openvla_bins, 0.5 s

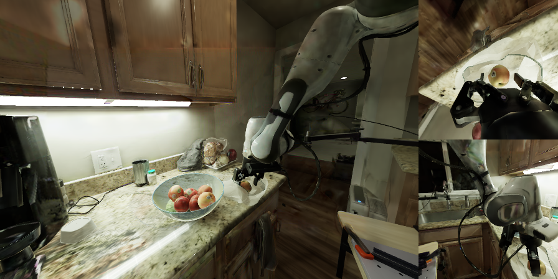R 186 228 660, -3 93 36, -98 4 -19, 84. Camera 397, -5 -98 -18

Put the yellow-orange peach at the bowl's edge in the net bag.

127 134 134 129 128 128 171
